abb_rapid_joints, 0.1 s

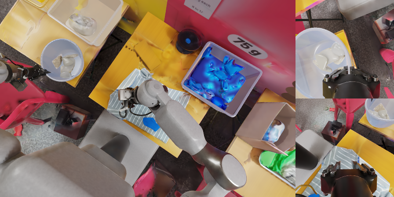R joints -7 66 -55 99 1 -29 -66, 265 113 101, -29 38 -88, 79 62 0, 32. L joints 39 12 65 -101 16 -5 -2, 155 543 23, 28 -6 -96, -92 26 -28, 4. Camera 298 -25 972, 5 4 -100, 57 -82 0
T_ROB_R: MoveAbsJ [-6.8,66.0,-54.6,98.9,1.2,-28.5,-65.9], vmax, fine, tool0;
T_ROB_R: g_MoveTo 32.3;
T_ROB_L: MoveAbsJ [39.0,12.1,64.8,-100.9,16.4,-5.3,-1.7], vmax, fine, tool0;
T_ROB_L: g_MoveTo 3.7;

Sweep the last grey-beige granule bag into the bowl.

T_ROB_R: g_MoveTo 31.6;
T_ROB_L: MoveAbsJ [39.0,11.8,64.9,-100.7,16.2,-5.1,-1.7], vmax, fine, tool0;
T_ROB_L: g_MoveTo 0.0;
